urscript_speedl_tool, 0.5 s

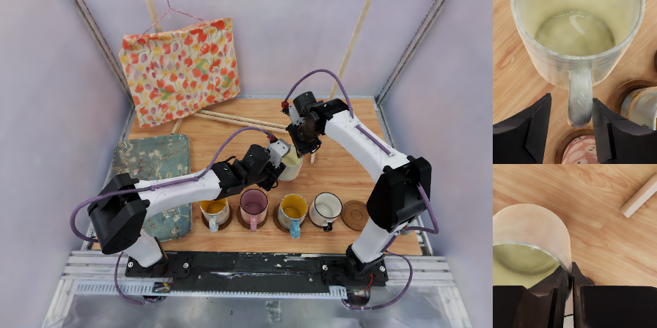R 166 696 454, -16 94 31, 91 1 42, 6. L 71 714 387, 60 59 54, 67 1 -75, 42. Camera 856, -1 86 51, 100 2 0

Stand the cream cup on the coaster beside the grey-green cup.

speedl(in_tool([-0.049, 0.124, 0.002, 0.05, 0.00, -0.21]), a=5) # right
rq_move(255) # right
speedl(in_tool([0.004, -0.065, -0.232, 0.12, -0.19, -0.07]), a=5) # left
rq_move(75) # left
